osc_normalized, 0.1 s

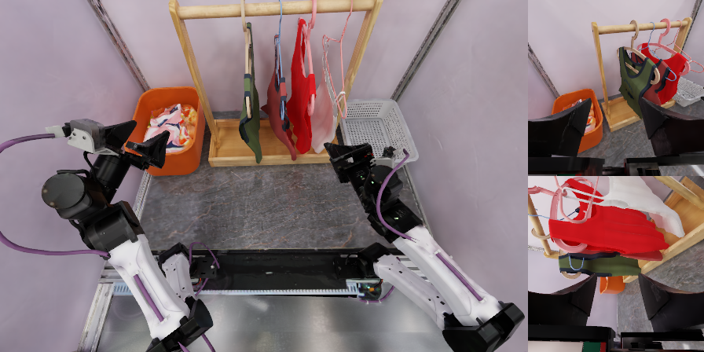R 283 -173 299, 98 19 -11, -2 -40 -91, 73. L 231 293 473, 91 -34 22, -34 -94 -4, 85. Camera -111 14 855, 49 3 -87, 1 -100 -3

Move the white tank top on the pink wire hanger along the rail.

[-0.002, -0.018, 0.047, 0.083, -0.037, -0.027, -0.71, 0.000, -0.003, -0.001, 0.000, 0.000, 0.000, -1.00]
